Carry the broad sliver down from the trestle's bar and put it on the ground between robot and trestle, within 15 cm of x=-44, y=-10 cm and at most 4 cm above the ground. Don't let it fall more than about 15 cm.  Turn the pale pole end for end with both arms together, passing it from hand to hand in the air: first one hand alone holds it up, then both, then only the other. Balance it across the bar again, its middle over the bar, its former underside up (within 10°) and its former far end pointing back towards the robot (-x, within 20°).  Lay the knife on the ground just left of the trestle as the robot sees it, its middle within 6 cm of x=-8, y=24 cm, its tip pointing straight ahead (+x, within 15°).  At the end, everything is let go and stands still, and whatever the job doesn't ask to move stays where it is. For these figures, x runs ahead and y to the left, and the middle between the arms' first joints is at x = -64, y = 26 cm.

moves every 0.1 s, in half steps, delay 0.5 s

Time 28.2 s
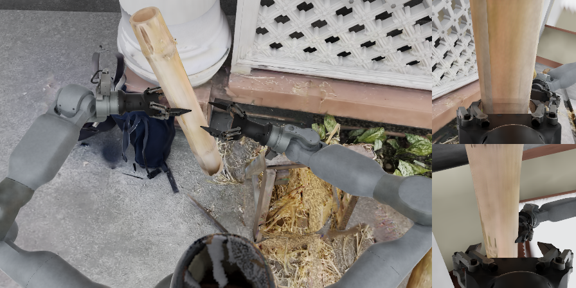C562 R495711383405483526477481405096e620684302 L483710392596523516522475406076e377693296

R644528458497518488500 L519532485538520506490
R644526460499518490500 L519532485536520504490
R642528460497518490500 L521530487536520504490
R644526460497518490500 L523530487538520506490
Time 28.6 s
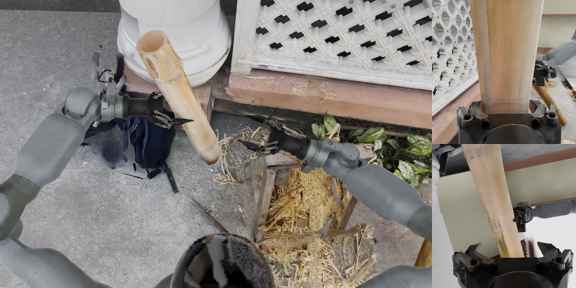C562 R522715375406488531472484406096e635689281 L486717390597522510510501400076e379695299

R644522460499518490500 L525526487540518506490
R646520462499518490500 L525524489538518506490
R644518462500518492500 L529524486538520506490
R646520462502520492500 L533526488538520506490
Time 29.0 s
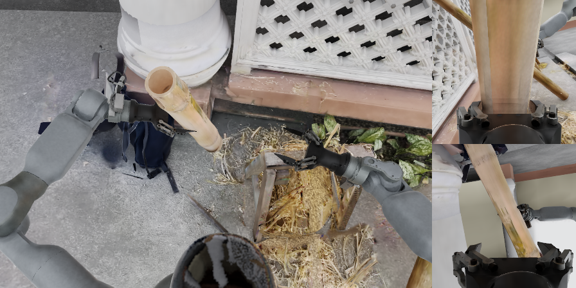C562 R548718366408496539462488408096e643697254 L489725387597525502495529404076e382696302

R644520462501518490500 L533524488538518506490
R642520460499518490500 L537524486539518508490e509526510
R616520469498516492500 L543522483539518508490e509532510
R593520477498514496500 L547516483538518506490
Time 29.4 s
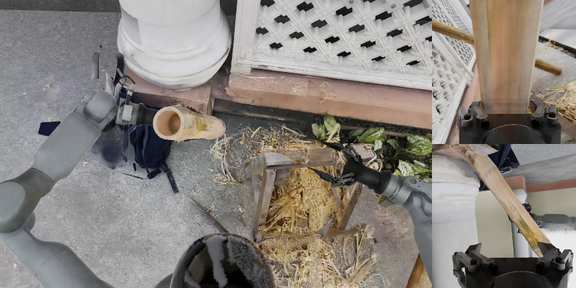C562 R575721356412503547453493412096e642710232 L493733384595532497479554419076e384698305

R549516489496508498500 L551512483539518508490
R522516497496504500500 L553516481539518510490
R506514500 L561514480539518512490
R506516502e502486498 L567512480537516514490e517514517
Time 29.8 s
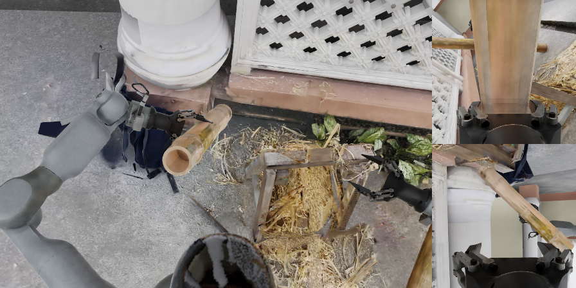C562 R600723348417509555445500417096e639718220 L498741382591541495464572441076e386700308

R504516502e502486496 L581506479537512516490e523508521
R504514502 L589504479537510518490
R504508500 L607496478535506522490
R502506500 L619488481533502524490
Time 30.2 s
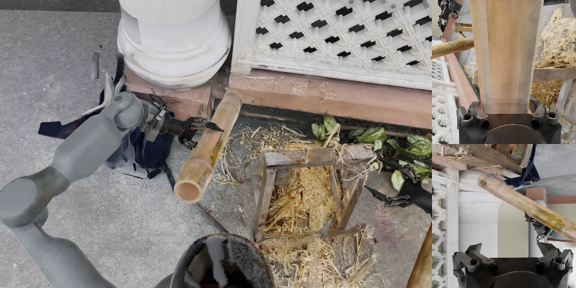C562 R609723345419510558442502419096e638719217 L506748380586551497451581468076e388702310

R502506500 L627486481532500526490
L627492481532496530490
L621494485530494530490
L619494485530496526490
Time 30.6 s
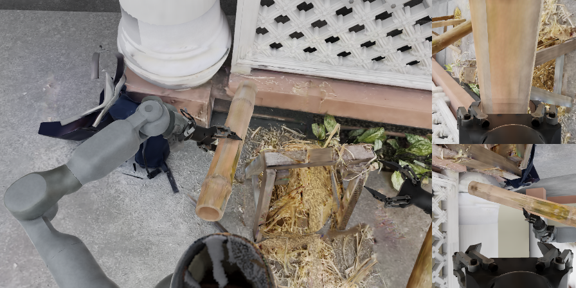C562 R609724345419510558442501419096e638718217 L520753379577564507437577492076e395702315

L596506494521496519490
L576516502515496513490
Re502488498 L555526509508496508490
Re502486498 L547526509506498502490
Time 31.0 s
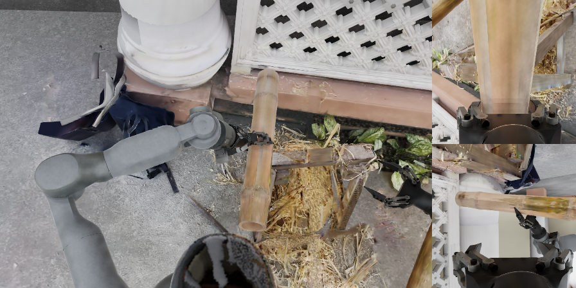C562 R609725345420511558441500419096e638718217 L544752377561575525422562505076e413695326

L525516509
L506504508
L500494508
L502494506
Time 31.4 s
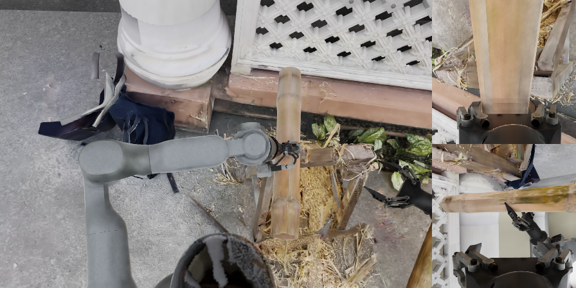C562 R610725345420510559441500419096e638717217 L563754374551578536414551511076e435689333

L502494506
L502496504
hold
hold
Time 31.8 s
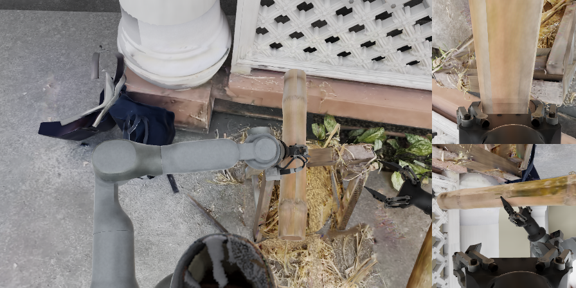C562 R610725345420511559441500419096e638716217 L567758375550578537414550511076e441691334

hold
hold
L500514498
L500532496
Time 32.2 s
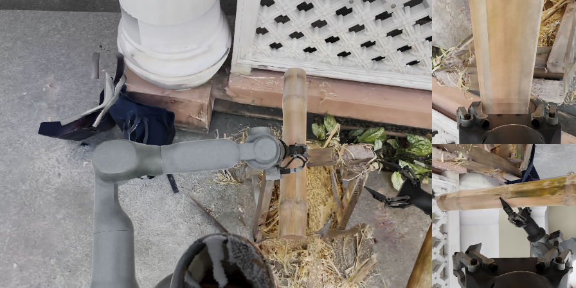C562 R609725345420511559441500419096e638716217 L568757375550578538414550511076e441691334

L498542492
L498542492
L500528496
L498522496
L500512496
L500508496
L500504496
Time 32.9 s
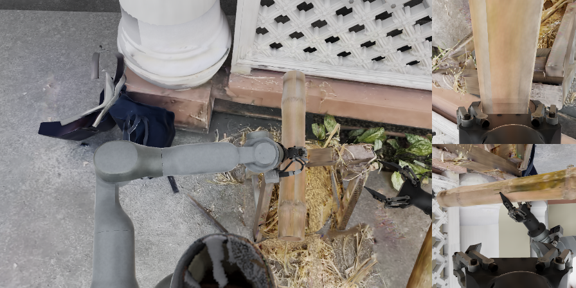C562 R609725345420511559441500419096e638716217 L568762375551577538414551511076e441693334

L500504496
L500504498
hold
hold
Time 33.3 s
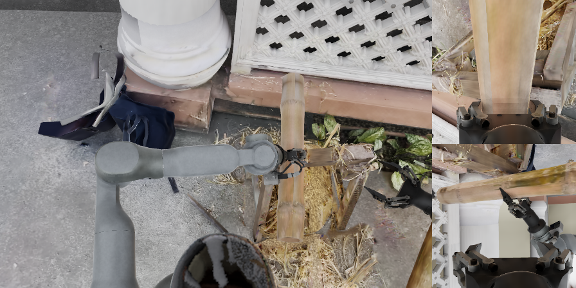C562 R609725345420511559441500419096e638716217 L568765375551577538414551511076e441695334

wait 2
L500498500500500500522
L500498500500500500522
L500498500500500500519
L496510496498500502506
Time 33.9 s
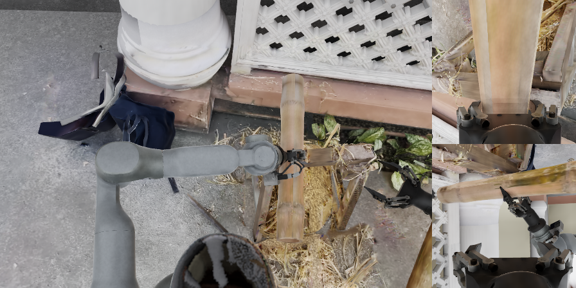C562 R609725345420511559441500419096e638716217 L567766375550578538414550511076e441695334

L479486485
L464462474
L448422463
L437402450
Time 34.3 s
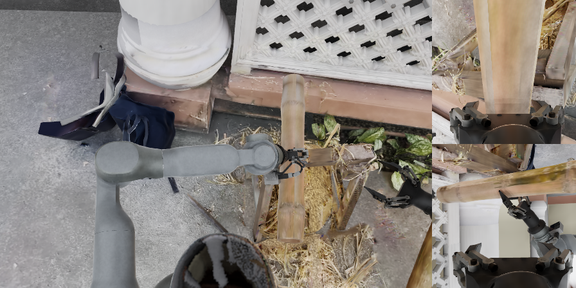C562 R609725345420511559441500419096e638716217 L568764375551577538415551512093e441694334

L409438455494500502464
L388486462486500507464
L372538477480498509474
L379556487480498507491
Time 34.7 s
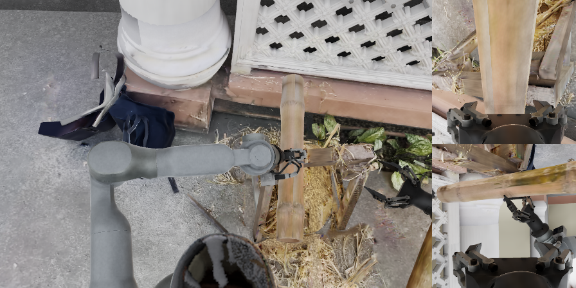C562 R609725345420511559441500419096e638716217 L563759372550578538414550511096e436691333

L379574489478496509500
L379578489479494511500
L391590484478492509500
L403604480476490507500
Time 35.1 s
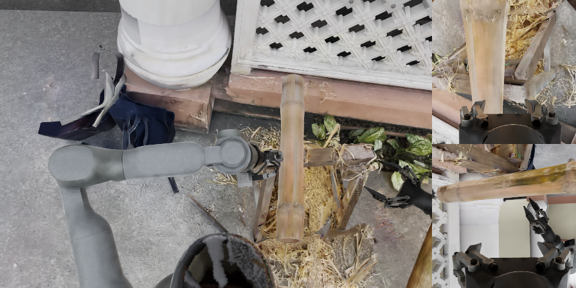C562 R609725345420511559441500419096e638716217 L543750364548581533413548507066e419687328

L426620470474488505500
L442626469474486503500
L458634466476484501500
L468636468478482501500
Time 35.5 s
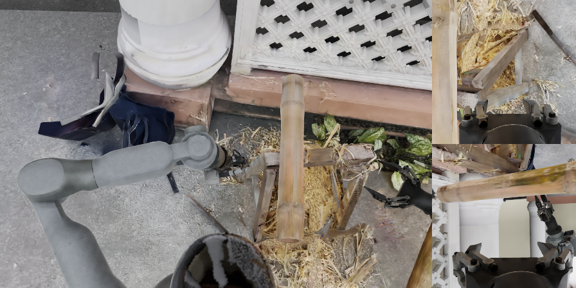C562 R609725345420511559441500419096e638716217 L520764363542588522410544498061e403692321

L482638463478480501500
L490638465478480501500
L500638462478482499500e533534520
L502638466480480499500e541528524
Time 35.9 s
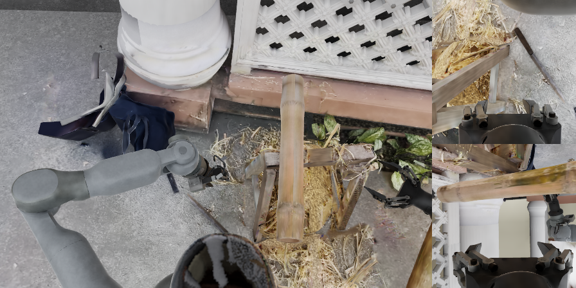C562 R609725345420511559441500419096e638716217 L506787357538592510410540483061e396701317

L502638468482480503500
L506640464482480501500
L514636461482480499500
L514636465482478501500e563554516
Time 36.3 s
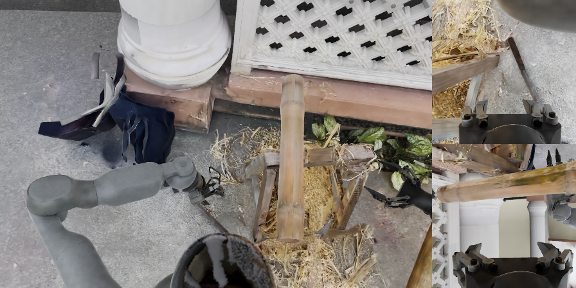C562 R609725345420511559441500419096e638716217 L504815350538592501414536465061e398713317

L516614471484482501500e567534522
L507598480490486503500
L498556492494492502500
L492522494e514498507
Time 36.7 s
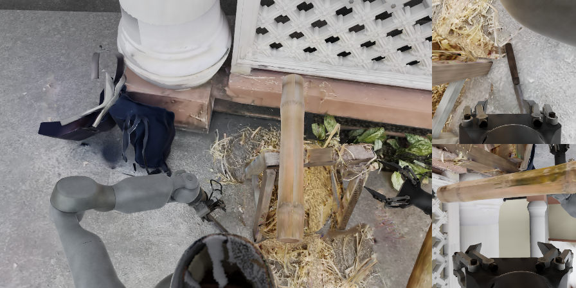C562 R609725345420511559441500419096e638716217 L507842343540592495420532449061e407723320

L494500504
hold
hold
hold
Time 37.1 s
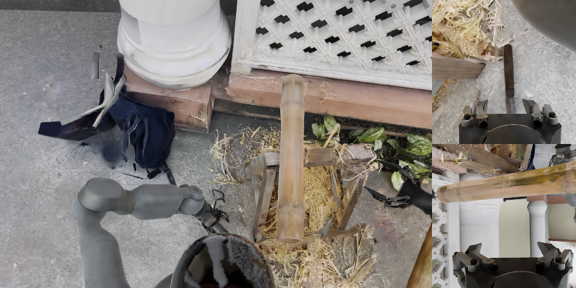C562 R609725345420511559441500419096e638716217 L511862337541591491427527437061e418731323

hold
L510522491508496508490
L519542487517492515490
L534562468519494519493e596510525
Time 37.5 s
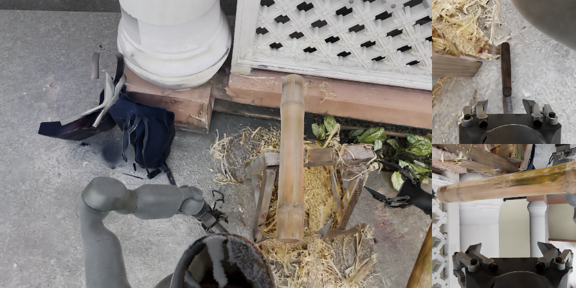C562 R609725345420511559441500419096e638716217 L511864338541591490427526437061e421731324

L534574472519494523500e630508525
L523572487513498517500
L514566505508500508500
L499554516506500504500
L501538514
L497522512502500502460
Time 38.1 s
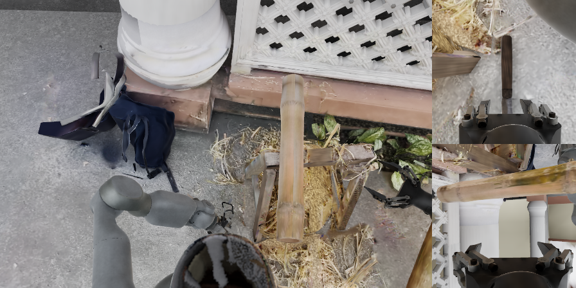C562 R609725345420511559441500419096e638716217 L515873335531595503429525435052e432733327

L499508510502500502460
L498504504500500502460
L500502504500500502476
L502502504500500502476
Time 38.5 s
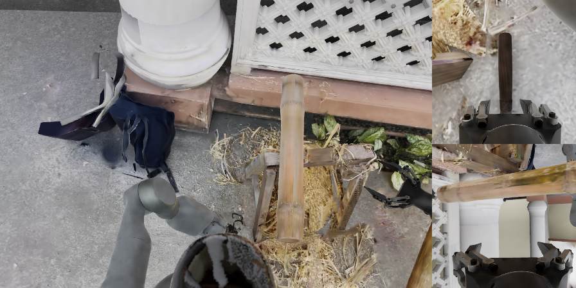C562 R609725345420511559441500419096e638716217 L519885333526596508428525435052e453734328

L502502502500500500476
hold
hold
hold
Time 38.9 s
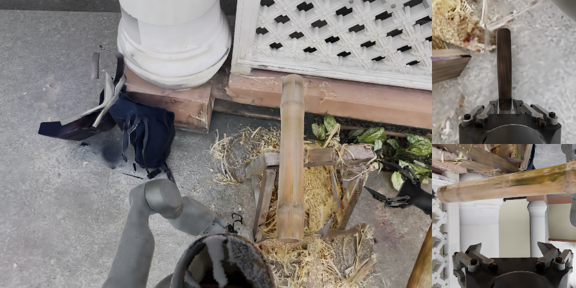C562 R609725345420511559441500419096e638716217 L519887334526596508427525436025e456734328

hold
L492474502
L484448505
L471426516502508494490
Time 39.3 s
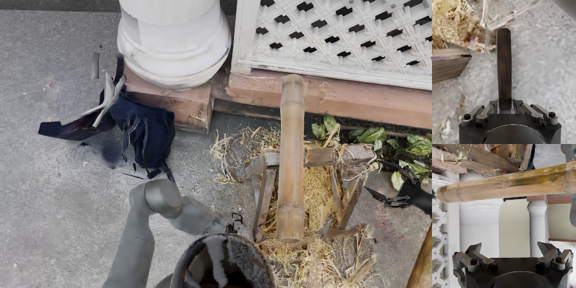C562 R609725345420511559441500419096e638716217 L519887335526596508427525436025e456734328

L465420518503518488490e417436519
L452442529507530484490e410452509
L456462533507536478490
L462480542509542481490
L461492554511544489490
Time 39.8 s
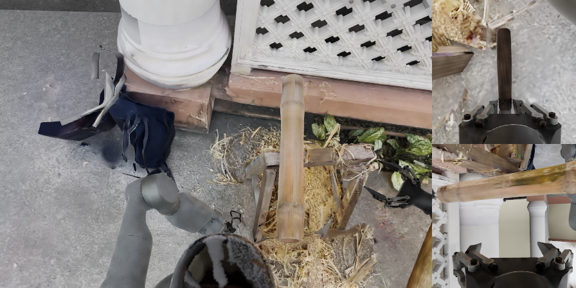C562 R609725345420511559441500419096e638716217 L517880336526596509427526437025e452728330

L484504563512544499490
L498512566513544509490e532514500
L515524559513540513490e542530496
L515534551511532515490
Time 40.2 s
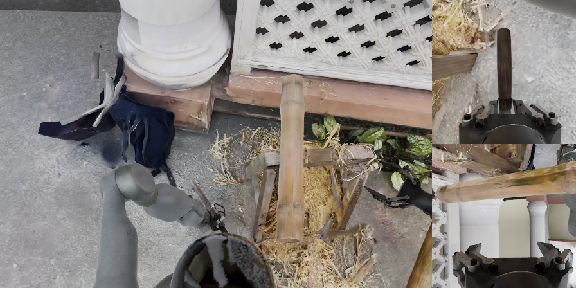C562 R609725345420511559441500419096e638716217 L509870342541591505418539457025e440719332

L516548531507520510490
L507556522504510506490
L492550508e501558480
L500532506e491544484
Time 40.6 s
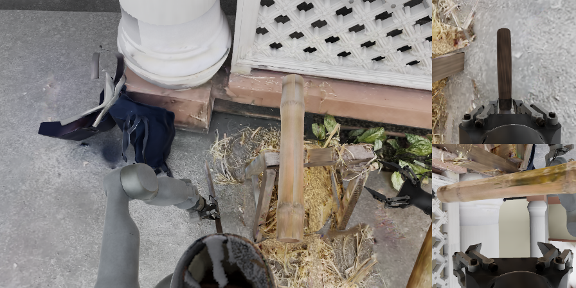C562 R609725345420511559441500419096e638716217 L505871353540592498409539490025e443720332

L504520508
L502522506
L500514502
L496506502
